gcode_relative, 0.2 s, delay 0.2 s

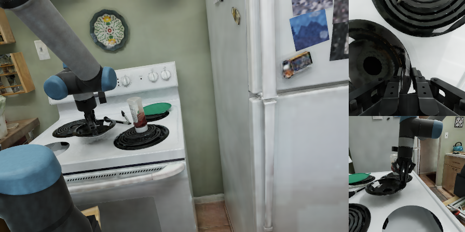R 520 12 69, 14 3 -99, -97 -20 -14, 16. Camera -404 -271 420, 93 -6 -35, -12 -98 -14

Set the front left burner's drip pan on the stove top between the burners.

G91 G1 X0.5 Y0.1 Z-11.3 A0.0 B0.0 C0.0 S0.3
